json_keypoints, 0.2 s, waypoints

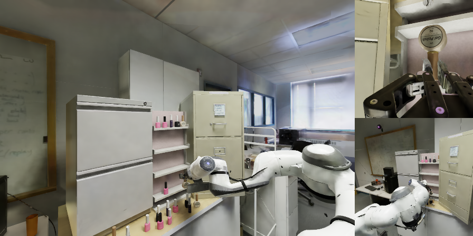R 735 -182 183, 79 -32 -52, 38 92 2, 16. Camera 35 452 573, 77 -63 1, -63 -77 -1
{"arm": {"points": [639.8, -143.9, 245.4, 728.4, -198.7, 183.2, 742.1, -165.5, 183.7]}}

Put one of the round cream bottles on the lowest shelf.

{"arm": {"points": [659.7, -155.0, 246.1, 746.1, -213.1, 185.7, 755.6, -195.5, 185.7]}}
